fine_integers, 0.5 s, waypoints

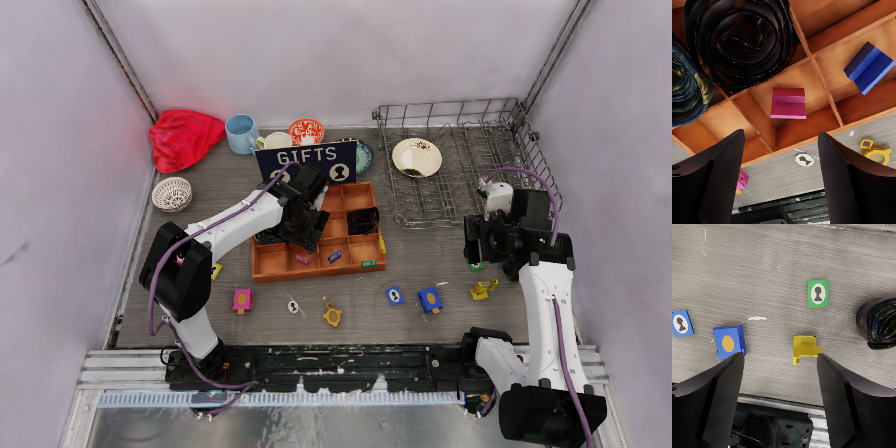R 214 -315 192, 56 10 -82, 18 -98 0, 58. L 280 101 98, 24 -8 -97, -39 -92 -2, 57. Camera -167 -5 978, 50 1 -87, -1 -100 -2
21365,-31471,19217,-29380,-2666,-9241,5788,28009,10067,9848,30224,-6164,3985,5725

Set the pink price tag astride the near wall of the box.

21377,-31473,19233,-29378,-2665,-9245,5822,27051,9666,8929,29912,-6634,3892,5179
